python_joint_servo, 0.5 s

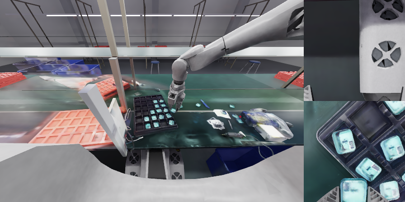R joints 36 -35 -134 -113 11 -8 59, 230 -138 116, 12 -8 -99, 51 86 0, 35. L joints 151 1 -9 -121 -1 33 -8, -176 288 -242, 37 0 -93, 0 -100 0, 118. Base. Camera -229 24 564, 78 0 -63, 0 -100 0
right.servo_j([0.635, -0.608, -2.343, -1.973, 0.192, -0.146, 1.034])
right.gripper.move(0.035)
left.servo_j([2.634, 0.016, -0.150, -2.113, -0.012, 0.574, -0.144])
left.gripper.move(0.118)
base.move(0.000, 0.000, 0.000)

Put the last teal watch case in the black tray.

right.servo_j([0.585, -0.456, -2.279, -1.838, 0.162, 0.031, 1.020])
right.gripper.move(0.031)
